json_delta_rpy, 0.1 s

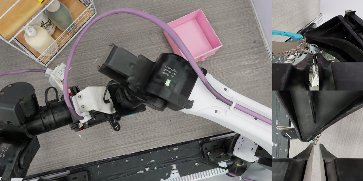R 201 33 230, -13 56 -82, 99 15 -6, 14. L 191 71 256, 16 -90 -41, -1 -42 91, 7. Camera 141 5 764, 18 -4 -98, -22 -98 0

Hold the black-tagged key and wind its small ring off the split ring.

{"right": {"position": {"x": -0.2, "y": -1.5, "z": -1.1}, "rotation": {"roll": 1.0, "pitch": 0.8, "yaw": -0.4}}, "left": {"position": {"x": 0.2, "y": -0.2, "z": 0.6}, "rotation": {"roll": -0.1, "pitch": -0.2, "yaw": 0.1}, "grip": 0.00}}
